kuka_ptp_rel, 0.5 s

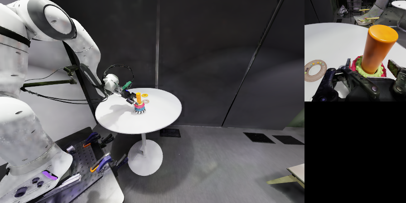R joints 22 26 5 -123 -86 121 -35, 595 97 107, 56 -66 -50, -77 -64 0, 84. Camera 192 -485 498, 61 63 -49, 72 -70 -1

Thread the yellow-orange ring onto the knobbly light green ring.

PTP_REL {A1 2.63, A2 -4.13, A3 2.44, A4 -2.45, A5 4.61, A6 -3.27, A7 -1.38}
GRIP(84.1)
